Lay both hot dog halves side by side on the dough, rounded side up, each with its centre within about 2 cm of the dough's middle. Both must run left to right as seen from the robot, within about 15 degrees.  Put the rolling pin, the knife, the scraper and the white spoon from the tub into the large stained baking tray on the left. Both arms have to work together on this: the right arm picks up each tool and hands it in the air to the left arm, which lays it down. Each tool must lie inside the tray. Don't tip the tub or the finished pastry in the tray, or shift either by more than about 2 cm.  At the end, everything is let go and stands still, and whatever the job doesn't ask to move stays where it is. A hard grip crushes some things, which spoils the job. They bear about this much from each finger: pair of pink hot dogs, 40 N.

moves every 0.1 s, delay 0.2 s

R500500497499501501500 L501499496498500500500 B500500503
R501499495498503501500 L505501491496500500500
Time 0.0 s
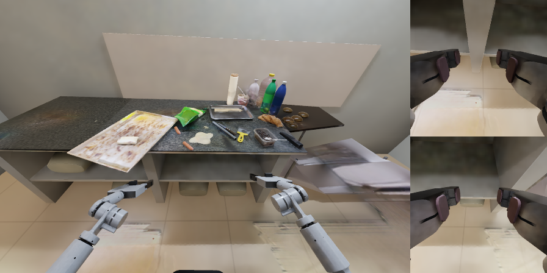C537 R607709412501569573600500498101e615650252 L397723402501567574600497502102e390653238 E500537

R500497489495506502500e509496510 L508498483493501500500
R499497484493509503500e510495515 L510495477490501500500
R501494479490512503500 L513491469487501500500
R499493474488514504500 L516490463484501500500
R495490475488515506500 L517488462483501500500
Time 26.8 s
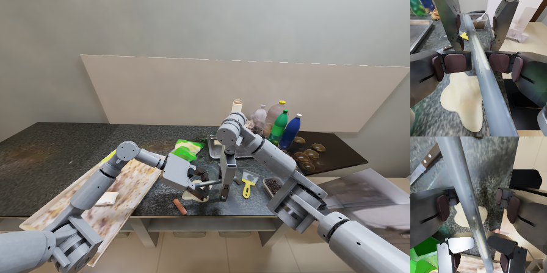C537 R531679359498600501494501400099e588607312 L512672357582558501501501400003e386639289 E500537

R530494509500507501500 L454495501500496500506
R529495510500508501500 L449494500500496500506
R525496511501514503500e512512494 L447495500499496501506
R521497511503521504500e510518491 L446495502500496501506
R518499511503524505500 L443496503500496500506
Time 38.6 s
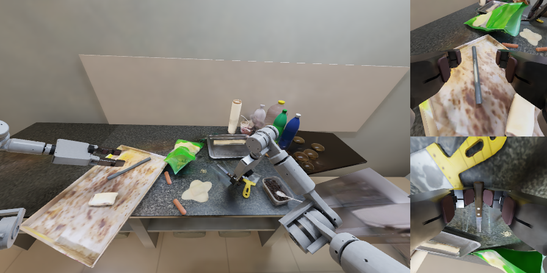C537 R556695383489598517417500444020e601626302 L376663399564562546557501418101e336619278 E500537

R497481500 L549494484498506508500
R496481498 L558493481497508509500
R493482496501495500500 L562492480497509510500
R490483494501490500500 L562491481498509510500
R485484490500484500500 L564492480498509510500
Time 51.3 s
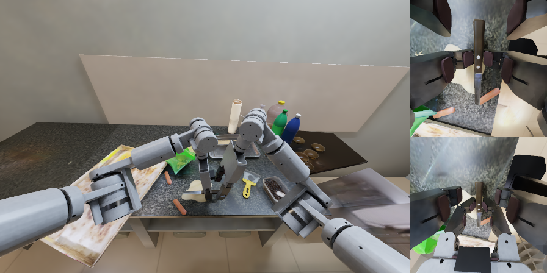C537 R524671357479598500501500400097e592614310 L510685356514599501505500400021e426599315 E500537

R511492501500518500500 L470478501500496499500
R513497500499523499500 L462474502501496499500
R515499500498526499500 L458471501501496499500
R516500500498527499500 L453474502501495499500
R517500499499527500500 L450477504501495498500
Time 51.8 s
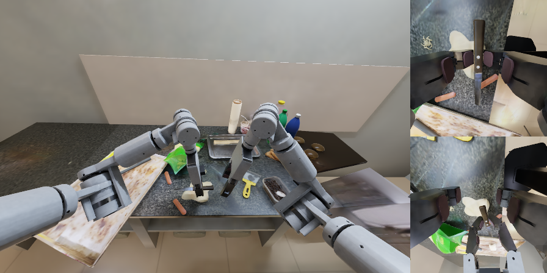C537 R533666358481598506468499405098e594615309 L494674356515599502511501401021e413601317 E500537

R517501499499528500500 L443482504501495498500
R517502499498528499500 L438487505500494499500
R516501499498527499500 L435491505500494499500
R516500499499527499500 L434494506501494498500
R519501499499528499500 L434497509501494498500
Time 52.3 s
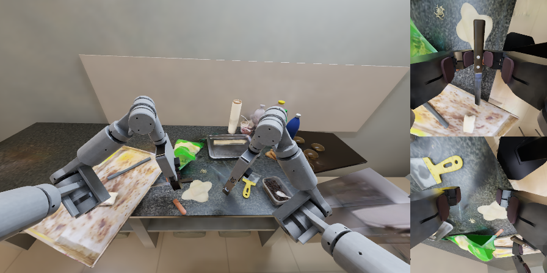C537 R542667358487599511424498435098e592620306 L464664358518598505520501402021e390605317 E500537

R521502500499528500500e502504497 L434498511501494499500
R522502500498528500500e504502499 L439500520501490498500
R524502500498528499500 L444502528501487496500
R520503500498527499500 L451505537502484495500
R517504499499527499500 L456508543502481495500
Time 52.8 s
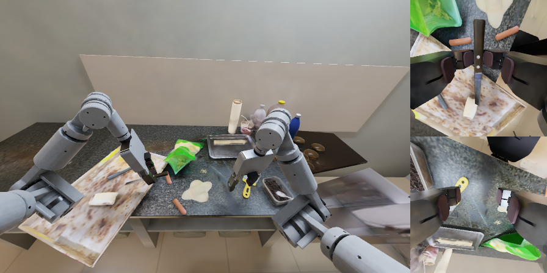C537 R554668358495599513401498483099e590622304 L432663367521597510535502406021e368608310 E500537

R515504499499528499500 L460511544502482496500
R513505499498528499500e498499500 L462514544502483496500
R510505500498524499500e501497502 L470520536501485496500
R508505501499521499500 L477525527501487496500
R506506500499515500500 L486530515501493498500e501517489
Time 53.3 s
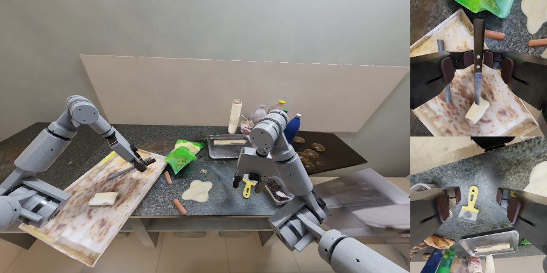C537 R561671357503599510406499533099e588623303 L412670389525595521563501422021e358612304 E500537

R505508499499508500500 L494534505e504517490
R504509500500504500500e511503499 L498535501
R501508500e513502500 L500534499
R502504500 L500526498
L500517498
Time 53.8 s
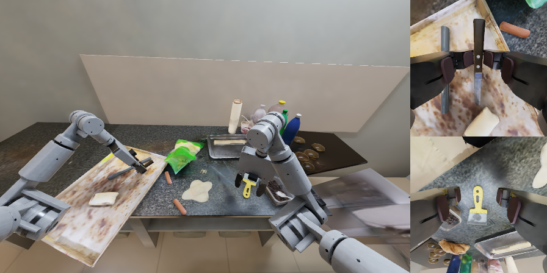C537 R564674358505599509412500548099e589624302 L408686394525594524568501427021e358618299 E500537

L500511499
Re509496504 L499510500
Re509496504 L500506499
R502500501
hold
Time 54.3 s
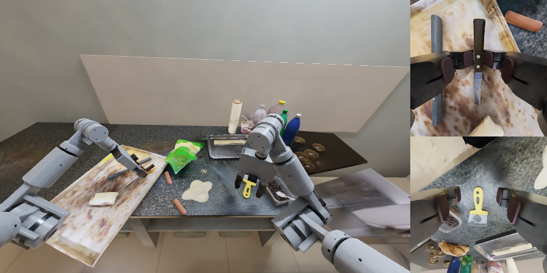C537 R564675357505599509412500548099e592624303 L408692393525594523568500427021e358621297 E500537

hold
hold
hold
hold
hold
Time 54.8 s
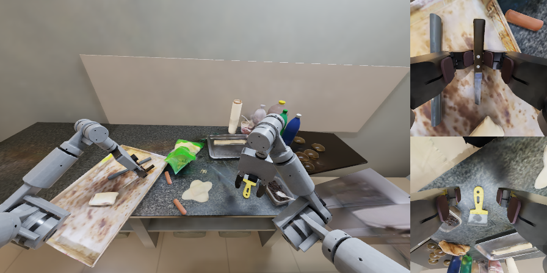C537 R564675357505599509412500548099e592624303 L408692393525594523568500426021e358622296 E500537

hold
R503500505500499500460 L500500500500500500540
R505501510499499500460 L500499500500500500540
R512502521498499500508 L500496500500500500540
R517503530498499501491 L500493501500500500540
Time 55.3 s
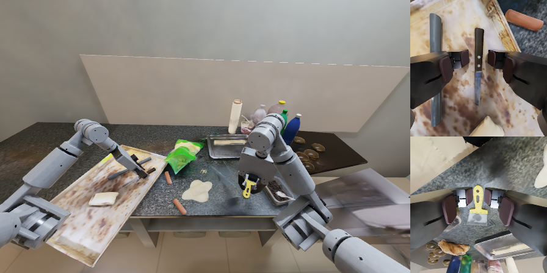C537 R565675359505600509412500547060e594622304 L408692393525594523568500426061e358621297 E500537

R518509530499499501507 L500486500500500500527
R517515527499499501500 L499479501500500500506
R511521516 L500471501
R506527506 L500466501
R502528502 L500463502
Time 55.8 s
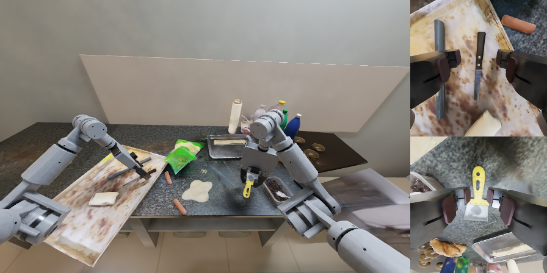C537 R572681373503600507411500546052e600619307 L408685393525594523567500426100e358618299 E500537

R501526499 L500464502
R501519498 L501468502
R501513499 L501473502
R500510500 L500482501
R500509499 L500488501
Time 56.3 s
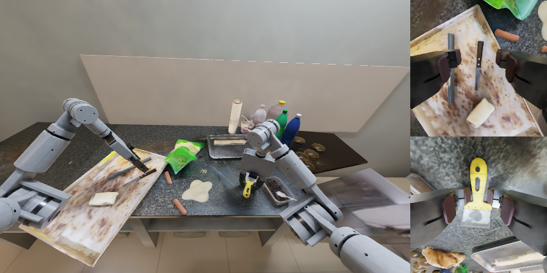C537 R572692373503600507411499545052e602623304 L408668393524594523567501426101e358611304 E500537

R501505499 L500495501
hold
hold
hold
R500501500500500500493
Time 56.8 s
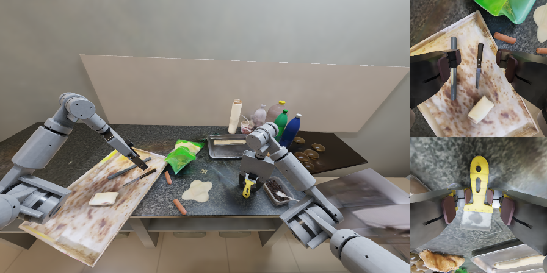C537 R572694373503600506411500545052e602624303 L408666393524594523567501426101e358609306 E500537

R500503500500500500493
R500504500500500500487
R500503500500500500487
R503504498499500499496
R501500498
hold
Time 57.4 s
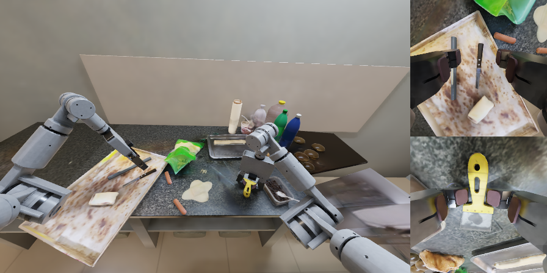C537 R572696373503600506411500546023e602624303 L408666393524594523567501426101e358609306 E500537

hold
hold
hold
hold
hold
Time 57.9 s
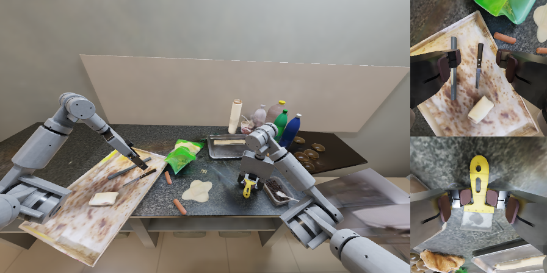C537 R572695374503600506411500546025e602624303 L408666393524594523567501426101e358609306 E500537

hold
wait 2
R500496500
R500492500
R500487501
R500483501
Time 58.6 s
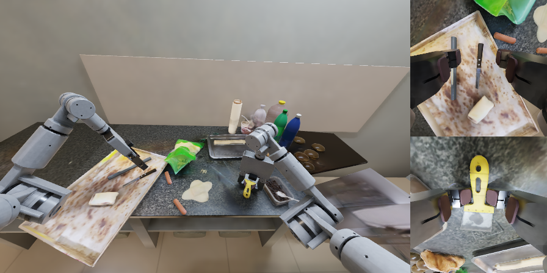C537 R572694373504600506411501545024e602623304 L408666393524594523567501426101e358609306 E500537

R500485501
R500489501
R499494500
R499498500
hold
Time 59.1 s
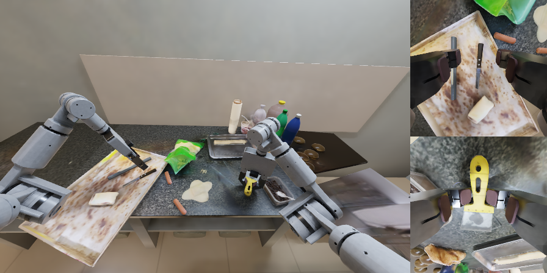C537 R572688373504600506411501545024e601621306 L408666393524594523567501426101e358609306 E500537

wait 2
R498498500500497500500 L505498498500501500500
R495496499500494501500 L511497496500502500500
R491492497500487501500 L524495491499505501500
R487489496500481500500 L535493487499508501500
R481487495501473500500 L548489484500511502500
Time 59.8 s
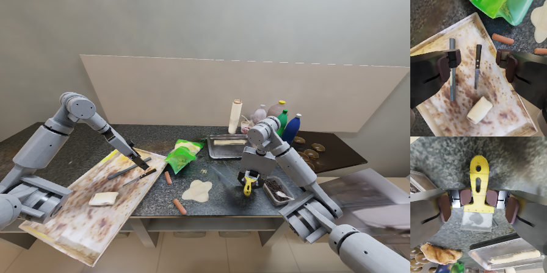C537 R569687372502600506406500535024e601620306 L412665391525594522565500424101e361608307 E500537

R477486494501467500500 L556488480500512502500
R473487492500465500500 L561489478499513502500
R471488492500465500500e489494504 L562491478499513502500
R469490492501465500500e486495503 L563496478500513502500
R465492490501465500500 L562500478500514502500
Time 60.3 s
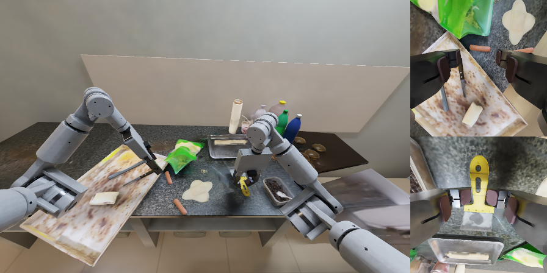C537 R558681368498600506403500476024e600617308 L441660381526595515547501412101e375606314 E500537

R464495489500464500500 L562506477499514502500
R464497489500464500500 L562509477499513502500
R466497490500464500500 L561511477499513502500
R466498490500464500500 L561512477499513502500
R467498491501466500500e482491503 L560512477499513502500
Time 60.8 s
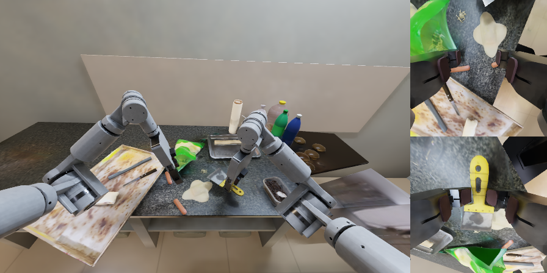C537 R539678362494600504440500420024e594613310 L473663369525597507525501403101e395603318 E500537

R468498491501467500500e481491502 L560512477499513502500
R472499492500472500500 L551510481499511501500
R478499494500477500500 L542507484500509501500
R486499496500485500500 L528504489500506501500
R492499498500492499500 L516503493500504501500e510489502
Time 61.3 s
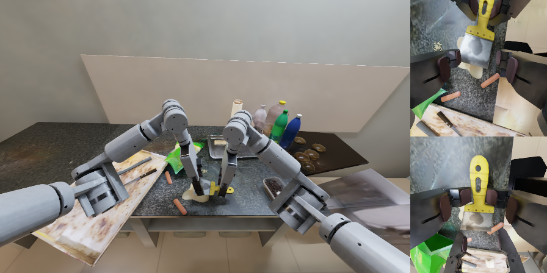C537 R524678358492600501493500400024e587608312 L501669359523597501504500400101e414599318 E500537

R496499499500496500500 L507502497e502492502
L500500500
L500500501
hold
hold
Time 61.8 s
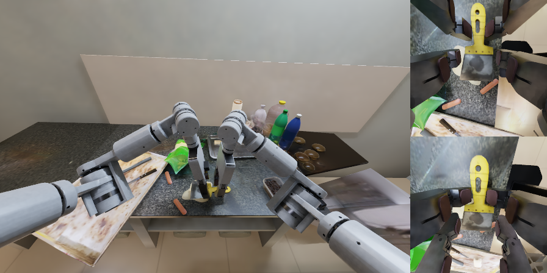C537 R521677357493600500500500400024e585606312 L506670357523597500500500400101e418596318 E500537

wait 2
L503503500500501501500
L506507499500503501500
L508510498500503501500
L508512498500503501500
L506513499
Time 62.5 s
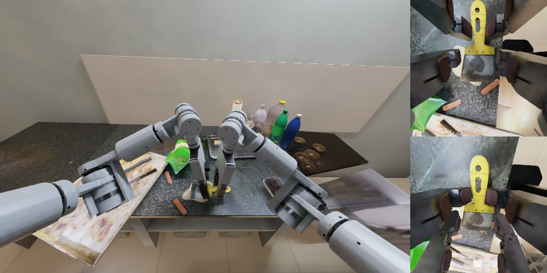C537 R521677357493600500501500400024e585606312 L508672357521598500498500400101e420596318 E500537

L504513499
L502511499
L502510499
L501506500
hold
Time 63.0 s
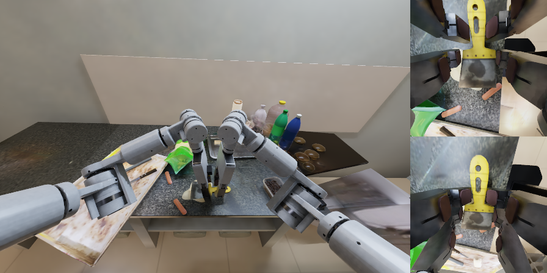C537 R521677357493600500501500400024e585606312 L510678357521598499496500400101e422597317 E500537

hold
hold
hold
hold
hold
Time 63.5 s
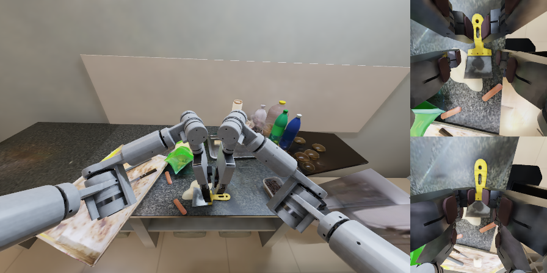C537 R521677357493600500501500400024e585606312 L510679357521598499496500400101e422597317 E500537

R500500500500500499528 L502495498
R500500500500500500528 L505491497
R503504499500500500510 L506489498
R504509498 L506489498
R508520497500498499500 L503494499
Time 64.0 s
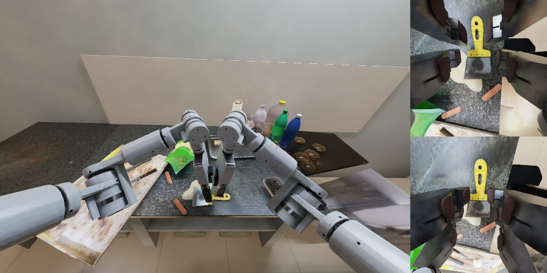C537 R521677357492600500501500400052e586607312 L511677357521598500495501400101e423597317 E500537

R510528496500497499500 L501498500
R508529497
R504526498
R502519499
R501513499
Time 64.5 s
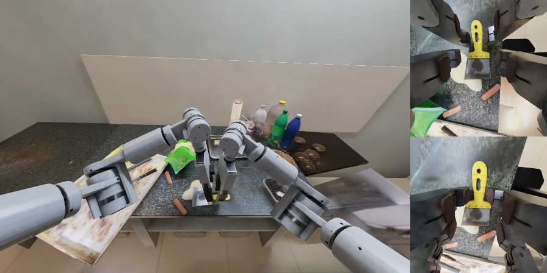C537 R524690356493600500503500400052e589613309 L512675356521598500495501400101e424595317 E500537

R501510500
R500509500
R500505500
hold
hold
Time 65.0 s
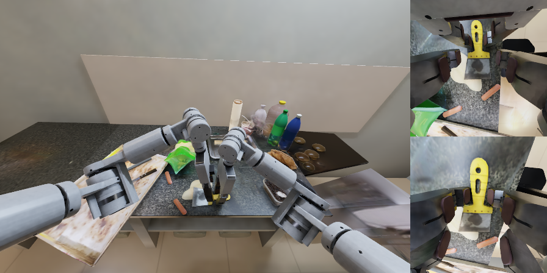C537 R524694356493600500503500400052e590616308 L512675356521598500495501400101e424595317 E500537

hold
R500501501500500500493
R501503501500500500493
R501503501500500500487
R500503500500500500487
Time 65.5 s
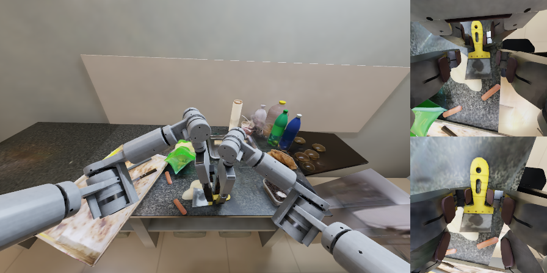C537 R524695357493600500503500400045e590616308 L512675356521598500495501400101e424595317 E500537

R503504501500501499495
R502502500
hold
hold
hold
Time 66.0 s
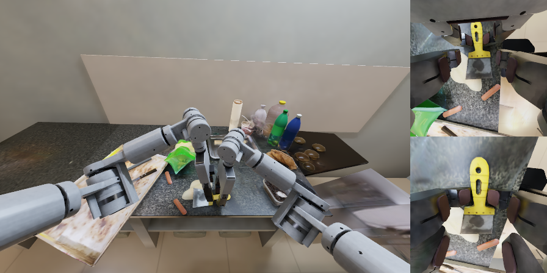C537 R525696357494600500503501400026e590616307 L512675356521598500495501400101e424595317 E500537

hold
hold
hold
hold
R501505500
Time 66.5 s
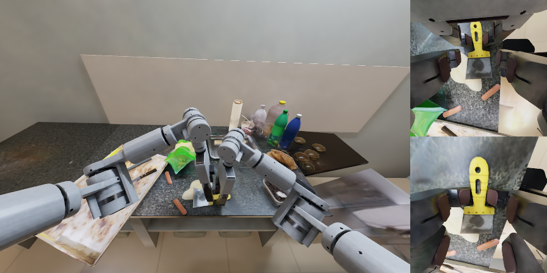C537 R525695357494600500503501400023e590616307 L512675356521598500495501400101e424595317 E500537

R501506500
R500502499
hold
hold
hold
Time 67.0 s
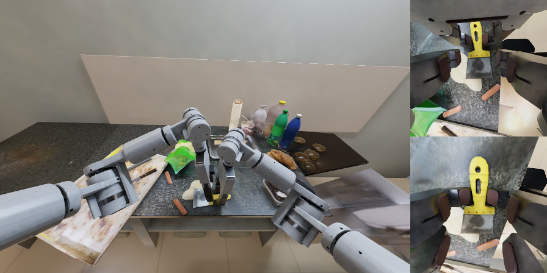C537 R525696357494600501503501400022e590616307 L512675356521598500495501400101e424595317 E500537

hold
hold
hold
R500505499500501500505
R501506499
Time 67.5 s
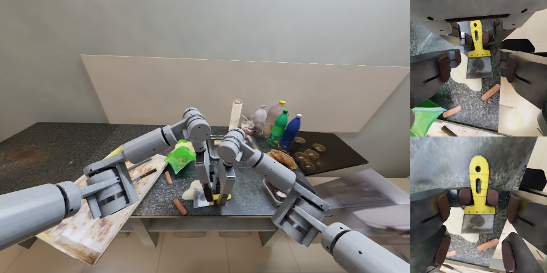C537 R525695357494600501503501400024e590616307 L512675356521598500495501400101e424595317 E500537

R500508499e502503498
R501504498
hold
R500500500500500500505
hold
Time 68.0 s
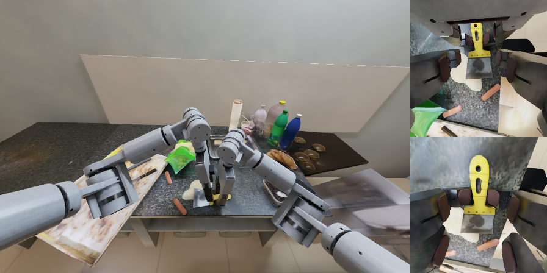C537 R525696357494600501503501400024e590616307 L512675356521598500495501400101e424595317 E500537

hold
hold
hold
hold
hold
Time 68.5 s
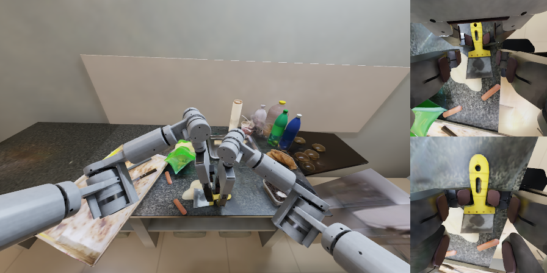C537 R525696357494600501503501400025e590616307 L512675356521598500495501400101e424595317 E500537

R500500500500500500505
hold
R501505500
R501506499
hold
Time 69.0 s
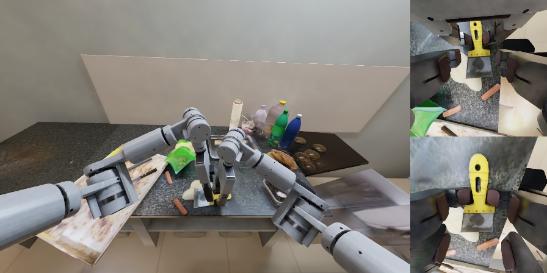C537 R525695357494600501503501400026e589616307 L512675356521598500495501400101e424595317 E500537

hold
hold
hold
hold
hold
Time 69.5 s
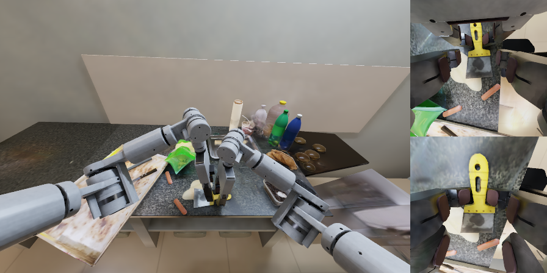C537 R525696357494600501503501400025e589616307 L512675356521598500495501400101e424595317 E500537

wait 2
R501497500
R501494500
R500492501
R499491501
R499492500
R500493500
R500495500
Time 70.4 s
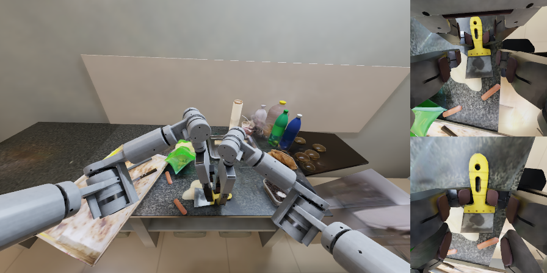C537 R525693357494600501503501400024e589616308 L512675356521598500495501400101e424595317 E500537

R500498501
hold
hold
R498493500
R497488500500501500500
R496482501500502500500
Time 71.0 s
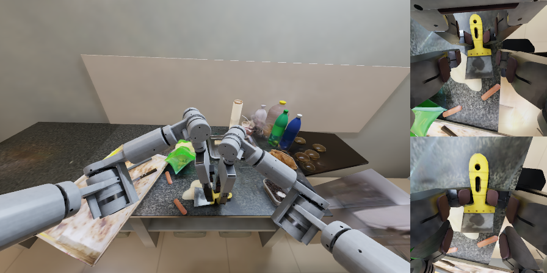C537 R525691357494600501503501400024e589614309 L512675356521598500495501400101e424595317 E500537

R496479501500503500500
R496481502
R497485502500501500500
R498492501
R499497500
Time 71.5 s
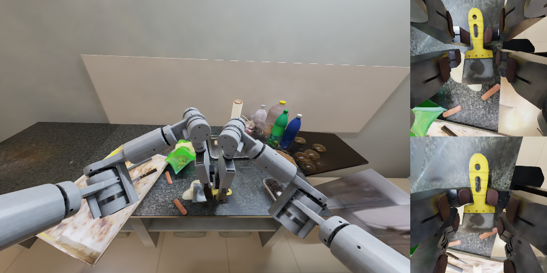C537 R523682357494600501499501400024e587610311 L512675356521598500495501400101e424595317 E500537

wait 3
L500503500
L501506500
L502508500
L502508499
L501505499
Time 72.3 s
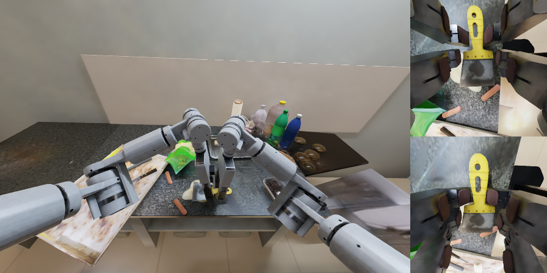C537 R523682357494600501499501400024e586609311 L512677356521598499496500400101e424596317 E500537

hold
hold
hold
L500500501
hold
L500502501
